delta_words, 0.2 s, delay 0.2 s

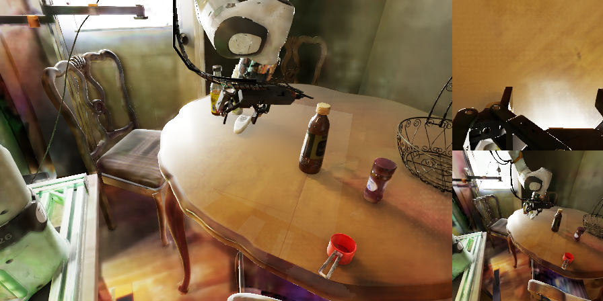R 41 352 691, -20 95 24, -95 -13 -27, 88. Camera 483, 1 55 84, 100 -1 0

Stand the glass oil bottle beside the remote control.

R left 57 up 1 away 116 tipaway 21 cw 10 tipright 1
